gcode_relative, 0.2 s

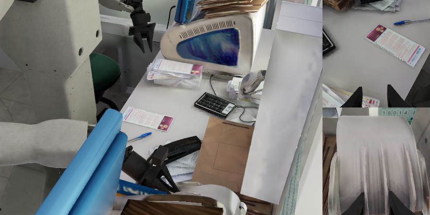R 536 -392 190, 88 -9 -47, -10 -99 1, 26. L 239 247 176, 48 -67 -57, -82 -58 -2, 27. Camera 705 -997 989, -24 73 -64, 95 31 0

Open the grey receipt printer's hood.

T1 G91 G1 X10.9 Y-0.3 Z19.8 A0.3 B5.0 C0.0 S21.6
T2 G91 G1 X0.0 Y0.0 Z0.0 A0.0 B0.0 C0.0 S27.3
